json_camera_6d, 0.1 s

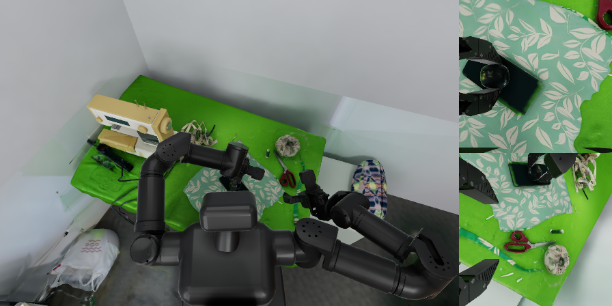R 290 166 1199, -19 -6 98, 93 -32 16, 99. L 29 154 1334, -6 46 89, -36 82 -44, 46. Camera 1275, -2 -49 -87
{"right": {"position": [0.290, 0.166, 1.199], "rotation": [-0.306, -0.945, -0.117, 0.932, -0.322, 0.163], "gripper": 0.099}, "left": {"position": [0.029, 0.154, 1.334], "rotation": [0.931, 0.345, -0.118, -0.360, 0.821, -0.443], "gripper": 0.046}}

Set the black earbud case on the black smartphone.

{"right": {"position": [0.290, 0.165, 1.199], "rotation": [-0.306, -0.945, -0.117, 0.933, -0.322, 0.163], "gripper": 0.100}, "left": {"position": [0.031, 0.159, 1.334], "rotation": [0.932, 0.341, -0.126, -0.360, 0.817, -0.451], "gripper": 0.066}}
